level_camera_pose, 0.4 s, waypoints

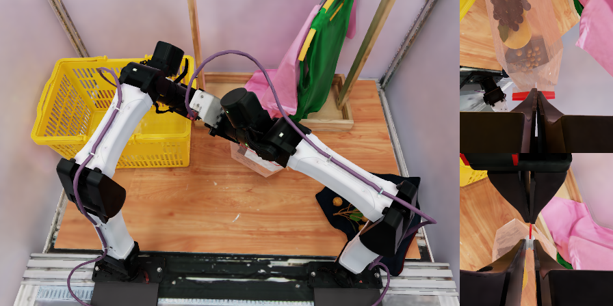R -17 664 484, -50 53 69, 43 -53 73, 9. L -47 677 513, 57 79 23, 43 -53 73, 2. Camera 971, -1 86 51, 100 1 0
R496666371450553569543447573009 L488669378557579523543447573002

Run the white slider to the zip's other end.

R511666361450554568543447573000 L488669378557579523544447573000
